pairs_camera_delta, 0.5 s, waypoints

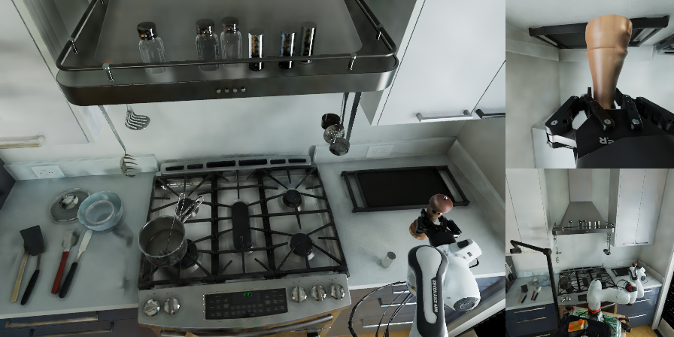R 633 159 1148, 14 -62 77, -99 -10 10, 50. Camera 1196, -1 -65 -76

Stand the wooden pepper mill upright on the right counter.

position x=+56 y=+27 z=+42 rotation rx=+0.3 ry=+0.9 rz=+1.5 grip=-40
